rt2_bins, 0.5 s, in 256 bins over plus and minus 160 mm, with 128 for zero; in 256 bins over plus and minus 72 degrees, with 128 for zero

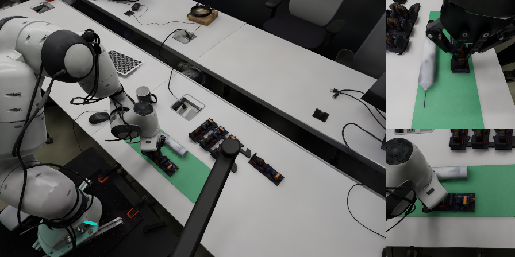R 384 38 43, 0 0 -100, -100 0 0, 23. Camera 145 -435 977, 41 39 -82, 69 -73 0

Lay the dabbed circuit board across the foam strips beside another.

0 127 128 128 128 128 128 255
